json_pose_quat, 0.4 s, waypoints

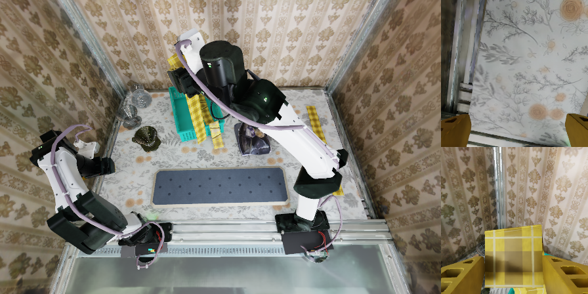R 317 77 508, 79 58 -17, 60 -80 5, 44. L 203 444 157, 19 3 -98, 18 -98 1, 70. Camera -124 1 852, 50 -1 -87, -7 -100 -3
{"right": {"position": [0.317, 0.077, 0.508], "rotation": [0.185, -0.720, -0.257, -0.617], "gripper": 0.044}, "left": {"position": [0.203, 0.444, 0.157], "rotation": [0.005, -0.991, -0.090, -0.096], "gripper": 0.070}}

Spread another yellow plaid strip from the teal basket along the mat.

{"right": {"position": [0.306, 0.070, 0.546], "rotation": [0.224, -0.687, -0.241, -0.648], "gripper": 0.041}, "left": {"rotation": [0.004, -0.991, -0.089, -0.097], "gripper": 0.071}}
